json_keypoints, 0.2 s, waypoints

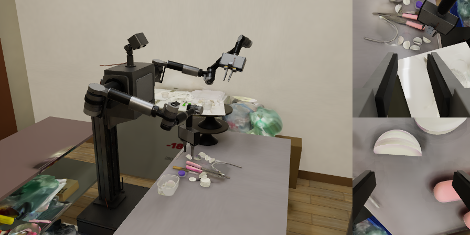R 368 31 54, 0 1 -100, 85 -52 -1, 61. L 539 264 488, -16 -57 -80, -99 7 14, 22. Camera 910 -1675 941, -32 88 -34, 94 34 0
{"right": {"points": [368.5, 30.5, 173.9, 333.5, 52.2, 54.2, 402.5, 10.1, 53.7]}, "left": {"points": [558.1, 332.5, 584.4, 518.3, 265.3, 491.0, 559.7, 262.1, 485.0]}}

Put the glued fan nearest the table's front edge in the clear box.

{"right": {"points": [359.9, 49.3, 178.8, 327.1, 71.7, 58.6, 393.6, 26.0, 59.0]}, "left": {"points": [558.1, 332.6, 584.6, 518.2, 265.3, 491.2, 560.0, 262.2, 485.2]}}
